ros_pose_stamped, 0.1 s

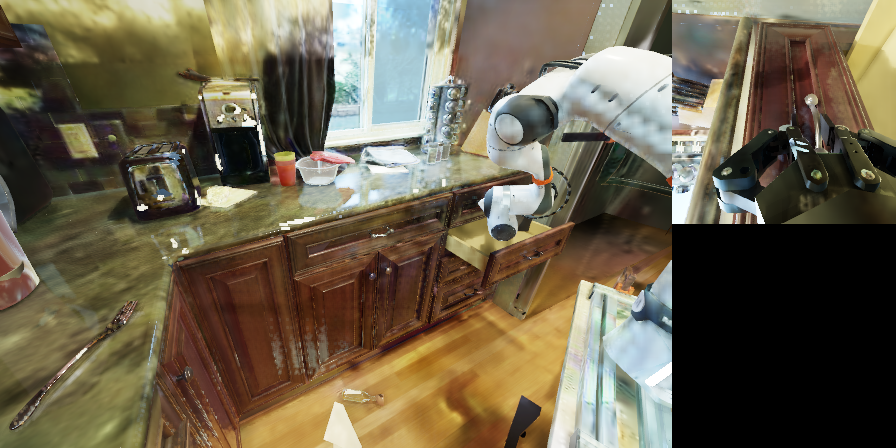R 411 -610 -117, 27 -96 -6, -6 4 -100, 30. Camera 205 602 336, 62 -62 -48, -72 -70 -3
pose: {position: {x: 0.4110, y: -0.6100, z: -0.1174}, orientation: {x: -0.115, y: 0.717, z: -0.683, w: 0.078}}
gripper: {position: 0.0297}

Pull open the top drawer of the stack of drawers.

pose: {position: {x: 0.4183, y: -0.6217, z: -0.1273}, orientation: {x: -0.124, y: 0.715, z: -0.685, w: 0.069}}
